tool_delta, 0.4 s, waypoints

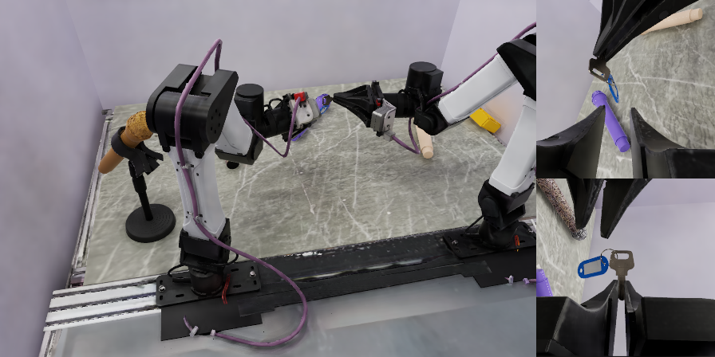R 165 491 862, -100 3 3, -3 -100 5, 6. L 98 516 833, 88 2 48, 35 67 -66, 26. Camera 687, 0 65 76, 100 1 0

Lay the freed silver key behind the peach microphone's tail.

R500500500500500500494 L509497500521492461489
